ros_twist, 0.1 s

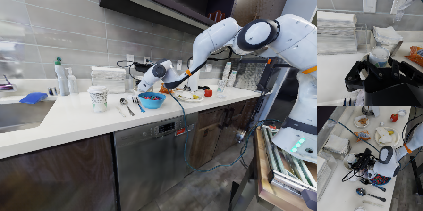R 886 143 90, 82 -42 -39, -44 -90 3, 68. Camera 249 741 259, 57 -74 -36, -77 -63 8

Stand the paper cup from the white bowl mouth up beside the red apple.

twist: {linear: {x: 0.001, y: -0.002, z: 0.121}, angular: {x: 0.00, y: 0.00, z: 0.00}}
gripper: {position: 0.067}
